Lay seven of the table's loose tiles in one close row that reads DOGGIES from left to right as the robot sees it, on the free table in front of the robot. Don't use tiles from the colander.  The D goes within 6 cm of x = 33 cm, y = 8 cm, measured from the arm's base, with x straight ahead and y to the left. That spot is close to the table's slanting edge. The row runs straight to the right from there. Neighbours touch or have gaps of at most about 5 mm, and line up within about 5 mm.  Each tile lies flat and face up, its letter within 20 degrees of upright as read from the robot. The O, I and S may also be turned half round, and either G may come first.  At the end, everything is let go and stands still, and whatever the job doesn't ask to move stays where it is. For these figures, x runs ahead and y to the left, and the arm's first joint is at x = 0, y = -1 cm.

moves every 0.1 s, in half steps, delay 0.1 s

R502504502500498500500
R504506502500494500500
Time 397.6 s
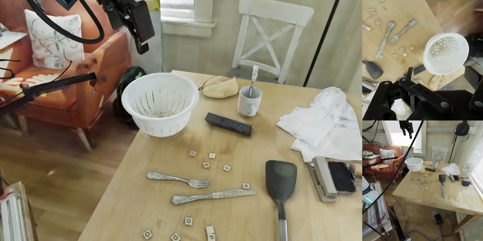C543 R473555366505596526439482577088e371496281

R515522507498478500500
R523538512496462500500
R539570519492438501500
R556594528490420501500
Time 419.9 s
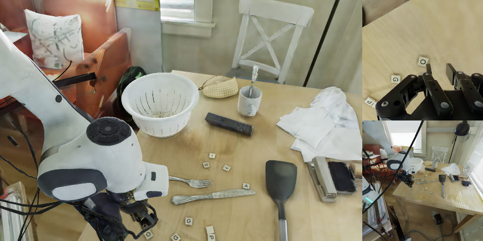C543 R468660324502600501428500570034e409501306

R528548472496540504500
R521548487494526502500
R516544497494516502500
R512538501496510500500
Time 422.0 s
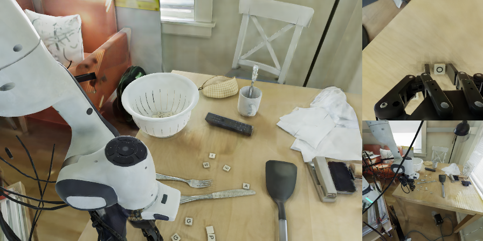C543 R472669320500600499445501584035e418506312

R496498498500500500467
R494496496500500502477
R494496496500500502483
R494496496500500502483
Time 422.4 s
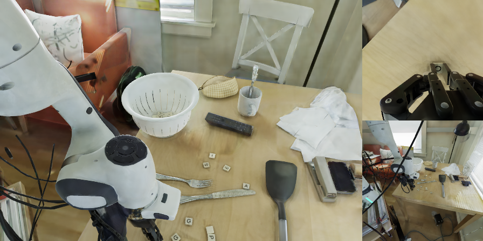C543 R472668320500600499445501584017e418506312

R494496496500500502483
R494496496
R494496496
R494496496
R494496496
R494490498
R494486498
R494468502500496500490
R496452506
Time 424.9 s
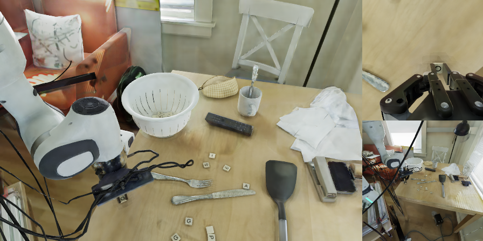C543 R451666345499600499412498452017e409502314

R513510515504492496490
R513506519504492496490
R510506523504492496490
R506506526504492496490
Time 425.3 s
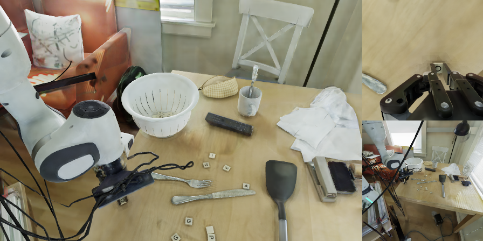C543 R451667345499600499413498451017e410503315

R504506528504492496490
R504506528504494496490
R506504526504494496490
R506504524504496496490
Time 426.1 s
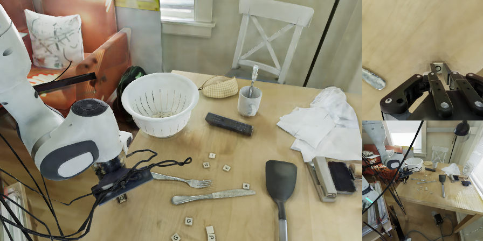C543 R450667347499600499414499449017e410504316

R507504516
R505504512
R502502506
hold
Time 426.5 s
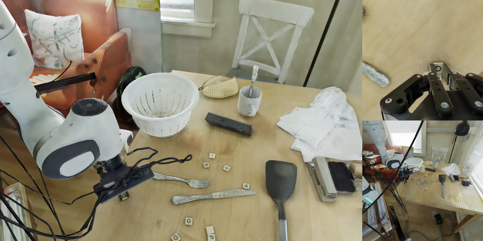C543 R451668349501600500414501448017e411504317

hold
hold
hold
R498498498500500500519
R498496498500500500519
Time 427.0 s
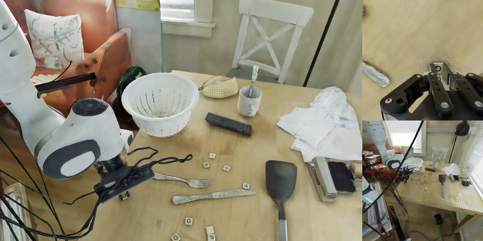C543 R451668349501600500415501448017e411505317

R498492498500500500519
R498490498500500500511
R500474498
R500460498500502500500
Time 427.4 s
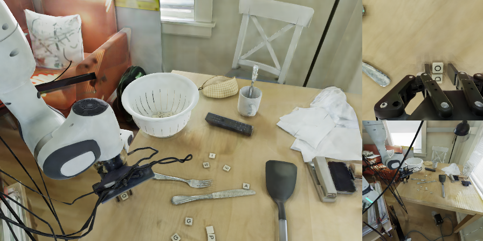C543 R451668349501600500414501448036e411504317

R513452485500516502500
R526448470498532502500
R556456442498562502500
R579468422498586502500
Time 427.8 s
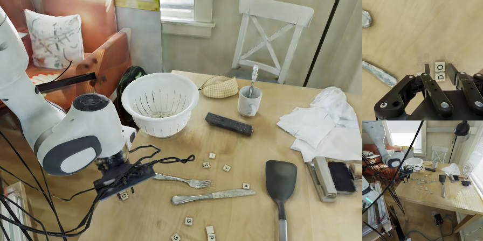C543 R454664348502600500410502457036e409503314

R600480407500606504500
R610488402500618504500
R614492402500622504500
R614498406500620504500
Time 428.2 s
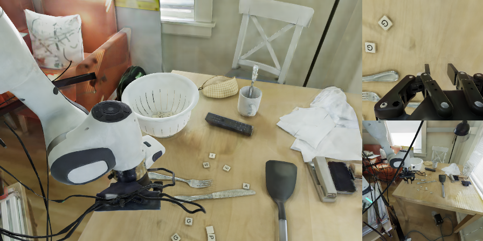C543 R469660335502600500400502508036e410502309

R601504419500608506500
R591508428500598506500
R570516445500578506500
R555522458498562506500
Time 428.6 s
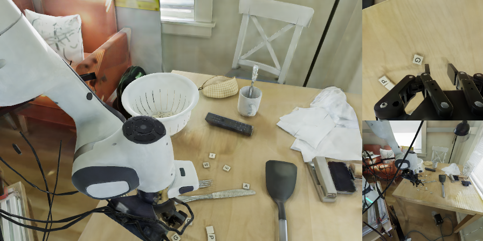C543 R484659322503600500419502559036e416504309

R532534474498540506500
R519542485500526506500
R507540491500514506500
R506534496500508504500
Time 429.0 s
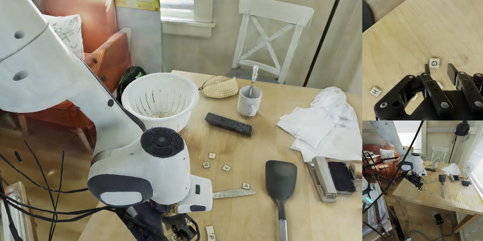C543 R490663318501600499434502575036e420507311

R506526500
R506522500
R504518500
R504516500
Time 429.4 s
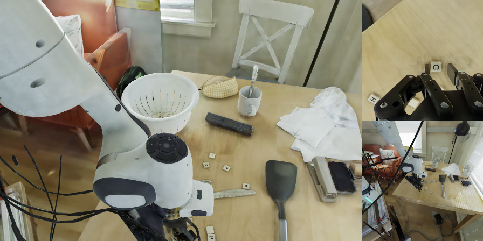C543 R490667318500600498435501576036e423509313

R504510498
R504508498
R504506498
R504504498
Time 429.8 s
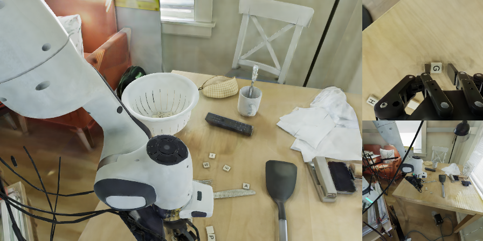C543 R490668318500600498435501576036e424510313

R504504500
R504504498
R502502498
hold
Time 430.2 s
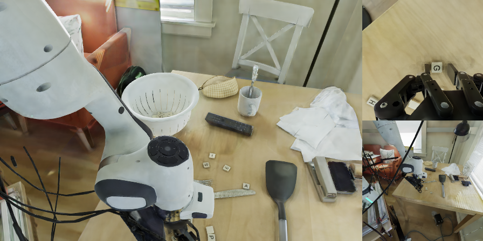C543 R490668318500600499436501577036e425510313

hold
hold
hold
hold
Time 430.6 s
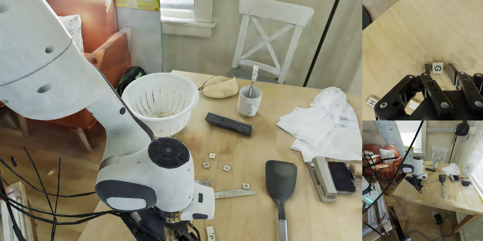C543 R490668318500600499436501577036e425510313

R500500500500500500464
R500500500500500500464
R500500500500500500467
R500500500500500500477
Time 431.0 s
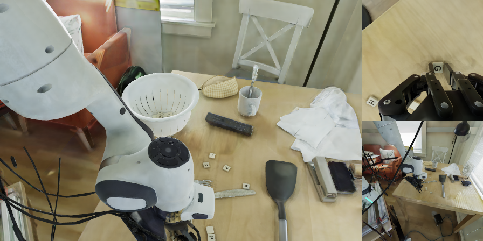C543 R490668318500600499435501576020e425510313

R500500500500500500483
R500500500500500500483
R500500500500500500483
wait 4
R500494500
R500490500
R498474500
R498456502500502500490
R483448509500520500490
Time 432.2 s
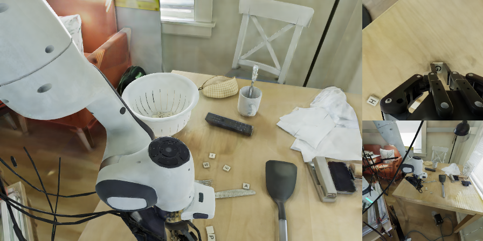C543 R491668318501600499435501576017e425510313

R463444521500540502490
R430456537500574504490
R405468551500600504490
R388478558500618504490
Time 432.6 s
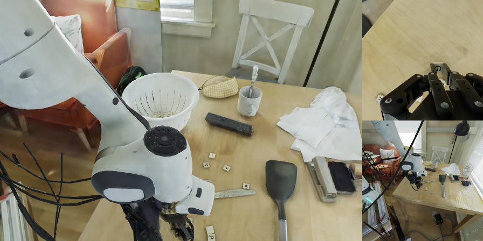C543 R489663321502600499454502589017e420507313

R382484560502628504490
R382486560502634502490
R386486558502638500490
R392486556502634500490
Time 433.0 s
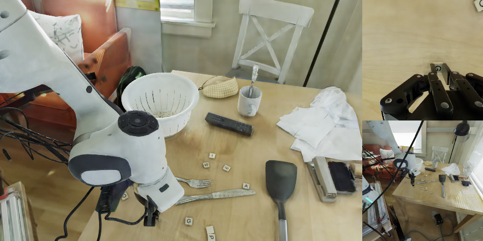C543 R475662331500600498514502599017e411504316

R395486553504630500490
R409496546504612500490
R420504538504596500490
R439520522502572502490
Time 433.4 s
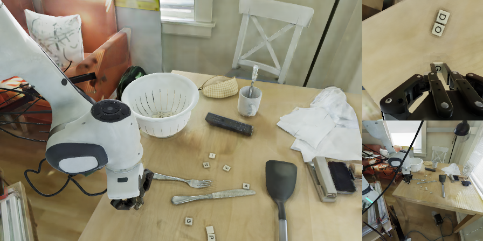C543 R463662339500600499567501574017e405503319

R455532513502552502490
R472532504500534502490
R484528497498520500490
R494518494498512500490
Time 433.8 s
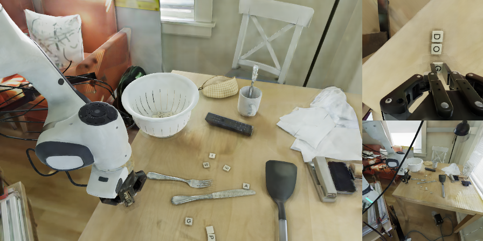C543 R456665342500600501583500555017e404504322

R498510500498508500490
R498506506
R497504508
R493504513
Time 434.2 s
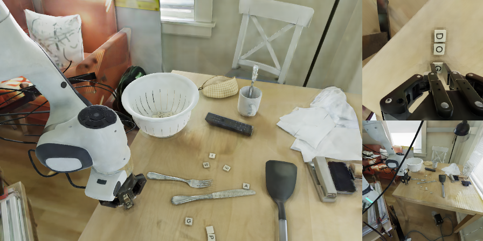C543 R456667342500600500585500553017e405505324

R491504513
R491504513
R491502513
R493502511
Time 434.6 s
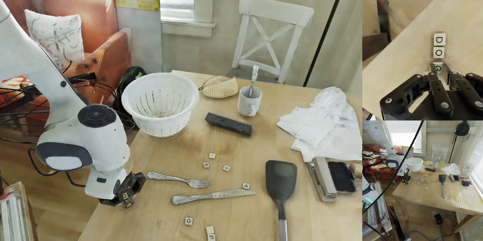C543 R455667343500600500584500554017e404505324

R493502511
R493502509
R492502507
R494502506
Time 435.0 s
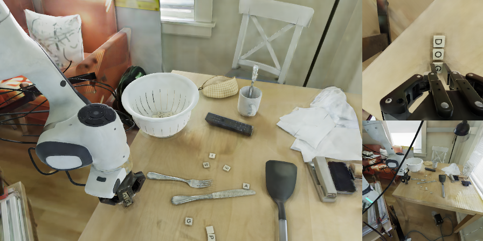C543 R455667344500600500584500554017e404505324

R494502506
R494502504
R496502502
hold
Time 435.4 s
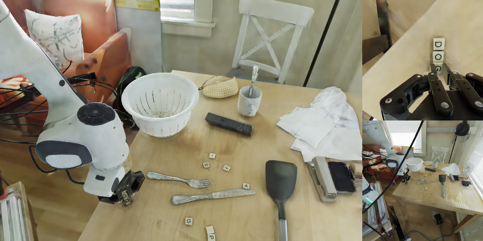C543 R454668344500600500586500552017e404505325

hold
hold
hold
hold
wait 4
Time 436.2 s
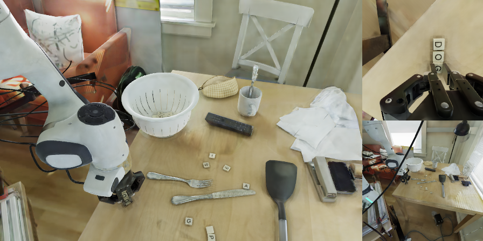C543 R454668344500600499586501551017e404505325

R500498500500498500519
R498496500500500500519
R498494500502500500519
R498490500502500502511
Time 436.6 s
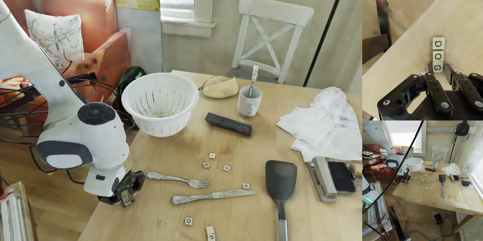C543 R455668344500600499586501552030e404505325

R498474500
R500458500
R518452495502486502500
R531452490504472504500
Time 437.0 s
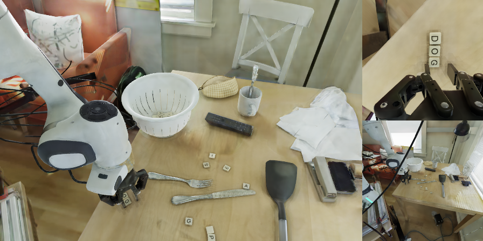C543 R458666343501600497585500553036e403505324

R570466473504450506500
R606476461504430506500
R639486450504416506500
R657494445502408506500
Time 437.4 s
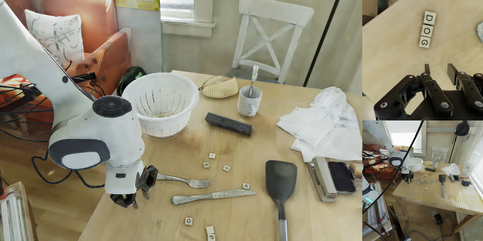C543 R468661339502600498569500572036e405503319

R649502448500412506500
R637510457498416504500
R608520471498430504500
R583526482498442504500
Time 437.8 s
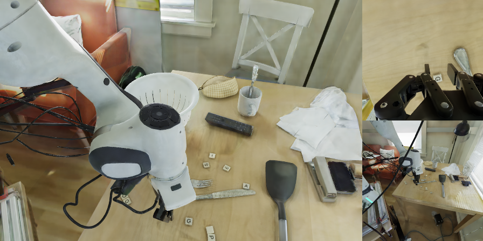C543 R491659330502600499535500594036e415507318

R552538494500460506500
R532546502500472506500
R514544505500482504500
R507538508502488504500
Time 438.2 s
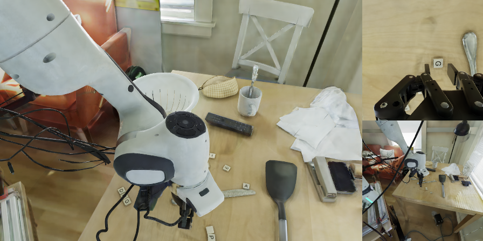C543 R499663327501600498517502599036e422511319

R503530510504494502500
R505522510504496502500
R505518510506496500500
R507516508506496500500
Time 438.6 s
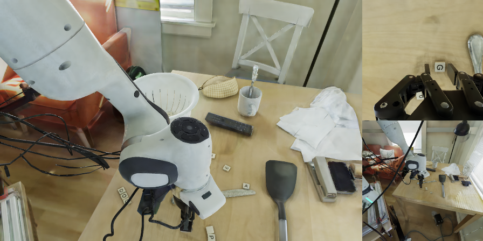C543 R499666327499600497514503599036e425514321

R505512508506496500500
R505508508
R505506508
R505506510
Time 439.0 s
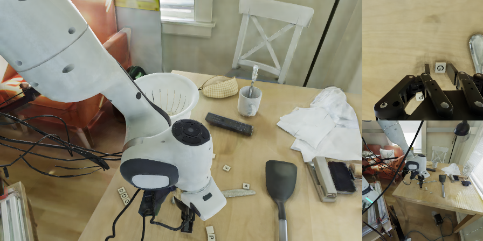C543 R499667327499600497514503599036e426515321

R505506508
R504506506
R502504502
hold
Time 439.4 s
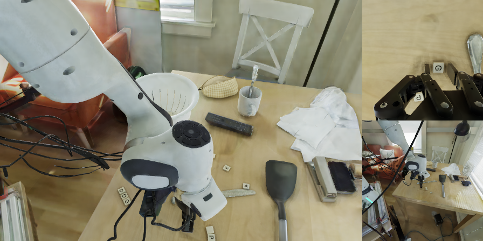C543 R500668328499600499513501599036e427515321

hold
hold
hold
R500498500500500500464
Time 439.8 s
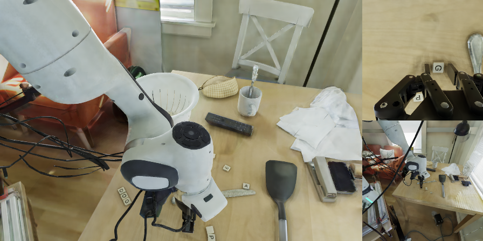C543 R500668328499600500513500599036e427515321

R500498500500500500464
R500498500500500500467
R500500500500500500477
R500500500500500500483
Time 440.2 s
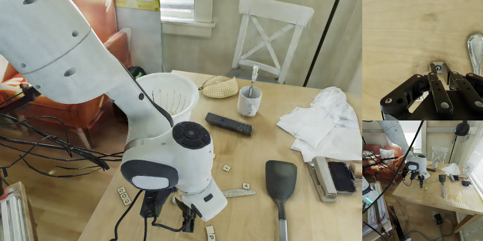C543 R500668329499600500512500599017e427515321

R500500500500500500483
R500500500500500500483
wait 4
R500494500
R500490500
R498472500500502500490
R494456500
R466448506500520500490
R435446512498536502490
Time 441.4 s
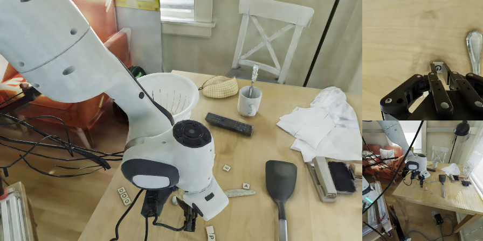C543 R501667329501600500513500599017e426514321

R379458522498564504490
R338470529500584504490
R316478531500594504490
R312482531502600502490
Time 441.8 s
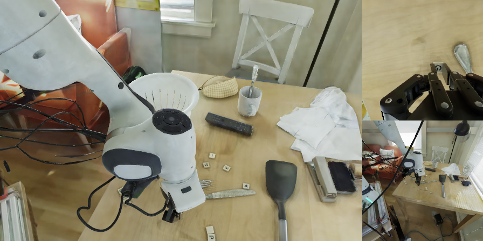C543 R489663332500600499542501591017e417509321

R331490526502592500490
R351496520504582500490
R389512512504562500490
R418526506504548502490
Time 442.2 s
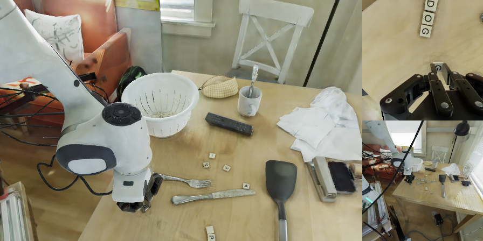C543 R467663337500600498575501566017e407504321

R452524501504532502490
R474520498502520500490
R490514495500512500490
R494508494
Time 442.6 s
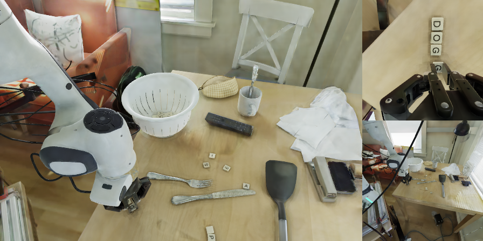C543 R459667338499600500585500553017e406505322

R494506498
R494504502
R490504507
R491504509
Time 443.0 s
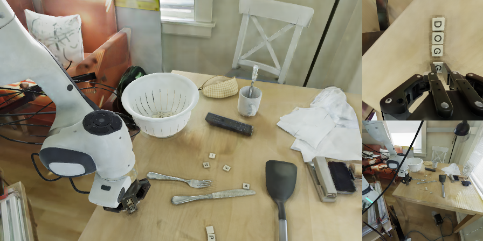C543 R459667338499600500585500552017e407505322

R491504509
R491504509
R492502507
R494502506
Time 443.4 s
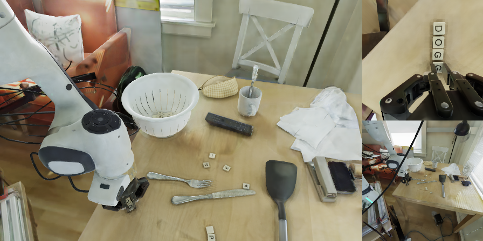C543 R458668339499600500585500553017e407505323

R496502504
R496502504
R496502504
R496502504
R496502504
R496502502
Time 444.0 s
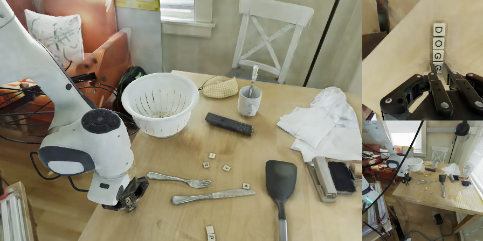C543 R457668340499600500585501552017e406505323

hold
hold
hold
hold
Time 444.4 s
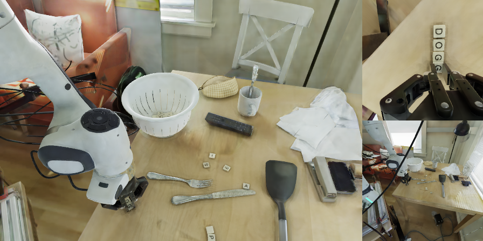C543 R457668340499600500586501551017e406505323

hold
R500498500500498500516
R500496500500498500516
R500494500500498500516
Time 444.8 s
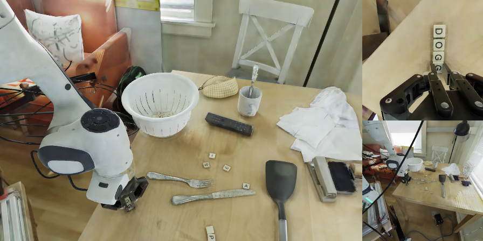C543 R457668340499600500586501551021e406505323

R502490500500500500509
R502472498500498500500
R502452500
R507442508502478502500
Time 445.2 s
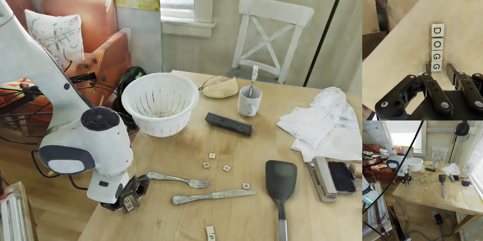C543 R458667340501600499586500552033e405505323

R505436518504462506500
R516450529505430508500
R533464536505406508500
R551476543503382508500
